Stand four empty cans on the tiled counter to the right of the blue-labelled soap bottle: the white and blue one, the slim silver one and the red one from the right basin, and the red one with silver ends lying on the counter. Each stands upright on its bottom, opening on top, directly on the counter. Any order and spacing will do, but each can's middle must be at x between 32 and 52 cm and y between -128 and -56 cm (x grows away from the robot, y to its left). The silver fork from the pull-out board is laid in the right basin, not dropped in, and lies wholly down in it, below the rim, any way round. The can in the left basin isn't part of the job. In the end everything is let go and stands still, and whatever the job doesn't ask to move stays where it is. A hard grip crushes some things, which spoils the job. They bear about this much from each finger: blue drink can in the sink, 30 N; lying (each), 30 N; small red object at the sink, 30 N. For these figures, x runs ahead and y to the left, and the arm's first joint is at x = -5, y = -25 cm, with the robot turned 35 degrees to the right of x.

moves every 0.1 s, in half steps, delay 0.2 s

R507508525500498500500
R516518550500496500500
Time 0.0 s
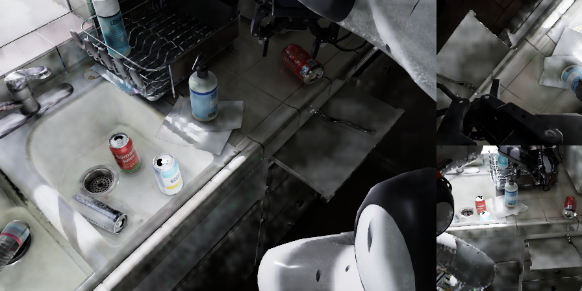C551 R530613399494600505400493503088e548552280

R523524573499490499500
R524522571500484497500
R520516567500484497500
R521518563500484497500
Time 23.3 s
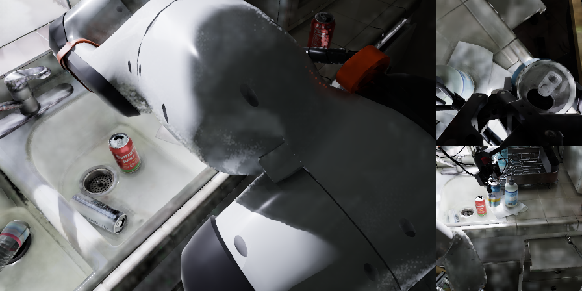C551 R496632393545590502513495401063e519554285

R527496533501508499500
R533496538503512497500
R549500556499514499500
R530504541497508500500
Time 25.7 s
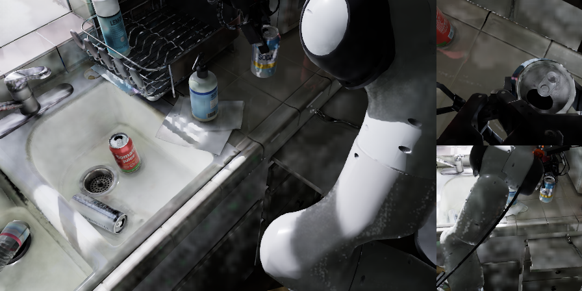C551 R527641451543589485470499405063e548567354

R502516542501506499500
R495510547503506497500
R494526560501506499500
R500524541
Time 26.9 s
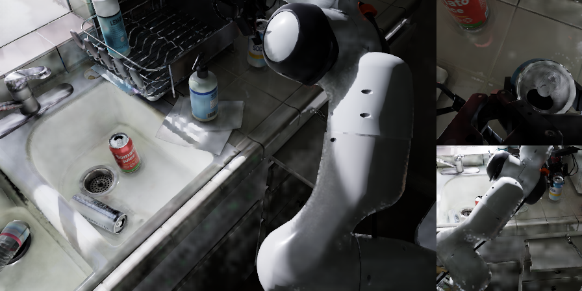C551 R526653472542589483463500407063e540588373

R501518501
R501516501
R500514500
R500510500
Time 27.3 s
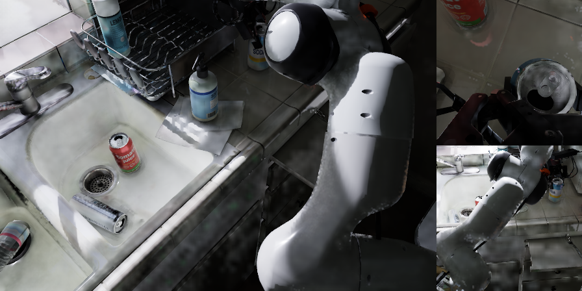C551 R526656472542589484463500407063e540589373

R500506500
hold
hold
hold
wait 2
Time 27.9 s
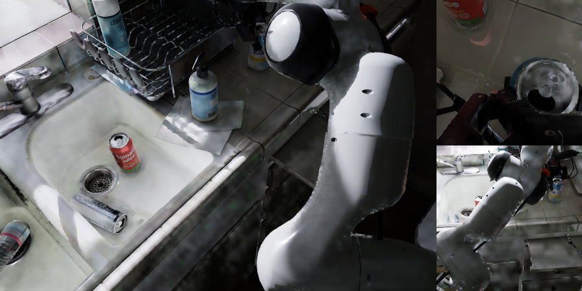C551 R526657472542589483463500407063e541589373

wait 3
R500498500500500500525
R500496500500500500525
R497482503500500500521
R493466505500500500512
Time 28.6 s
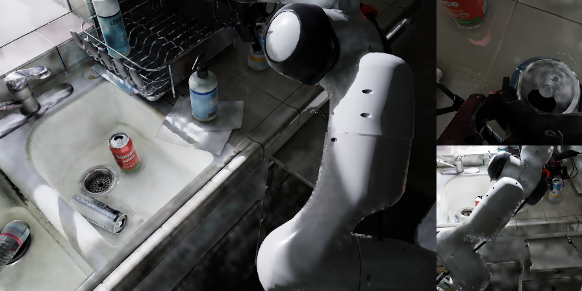C551 R526657472542589483463500407076e540589373

R487452502
R482450502
R464464497
R447476492500496500500
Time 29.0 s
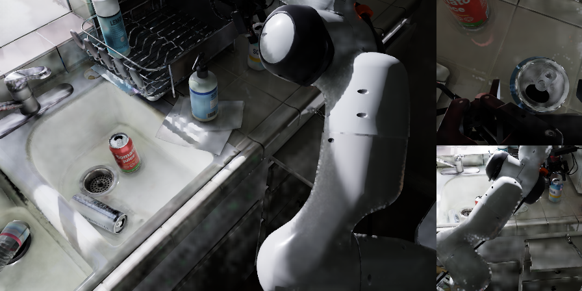C551 R524649473542589484463501407088e537589373

R434486483501488499500
R437484477506484497500
R438482476506482497500
R464490483504490498500
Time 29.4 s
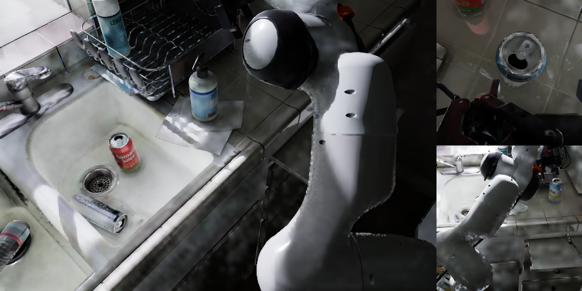C551 R511645470543589488469502405088e532588372

R465492482504488498500
R457490476504480498500
R436480463506476497500
R459482473506486497500
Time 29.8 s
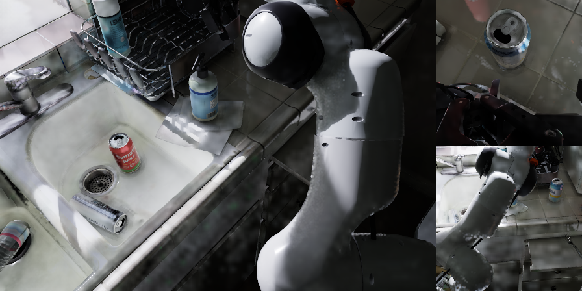C551 R502644466545589496481505402088e531582367

R468488479504486498500
R459490473503480500500
R440480459506476497500
R462482470504486498500
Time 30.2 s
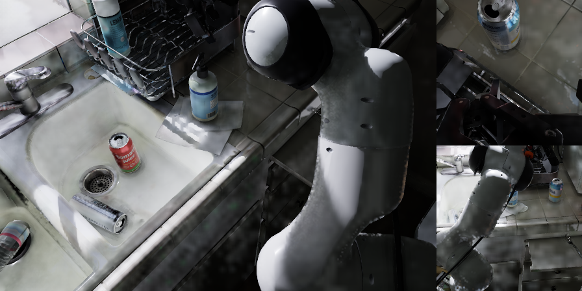C551 R492641460546589505494508401088e531575362

R469490477503486500500
R461492475501480499500
R443482456504476496500
R463482466503486497500
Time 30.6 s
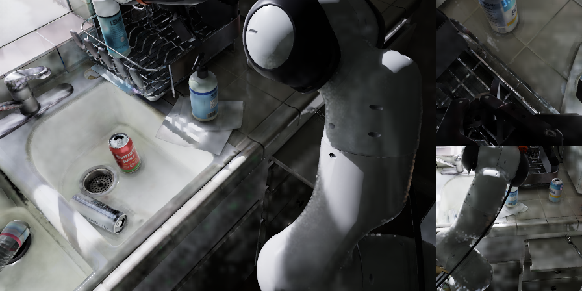C551 R483638454545588513507511401088e530570356

R469488474503486500500
R461494472501480501500
R441486452504476498500
R466486463503486497500
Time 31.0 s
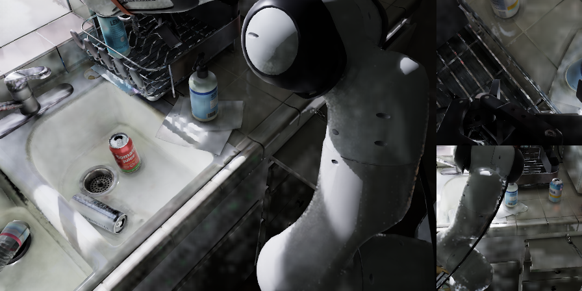C551 R473636448543588520521512403088e529566351

R471494473500486500500
R460500469499480501500
R444494451500476500500
R467490462501486499500
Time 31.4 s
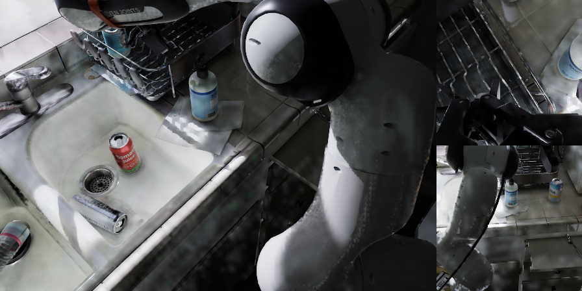C551 R464634440540587527533513407088e528563346

R469500472500486500500
R460510466499480501500
R446510450500476500500
R470500464501486499500
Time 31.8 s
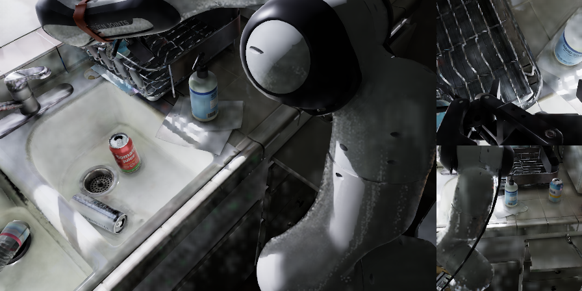C551 R455635432536588532546513412088e527560342

R472510471500486500500
R463524469499480501500
R448530453499476501500
R472514469500486500500
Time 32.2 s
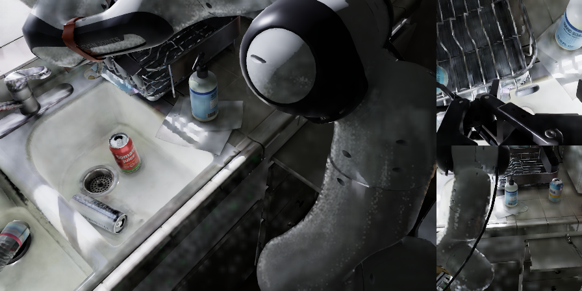C551 R446639423531588537559513420088e527559338

R476522478499486501500
R469538477497482503500
R460554463499476504500
R476530478501486501500
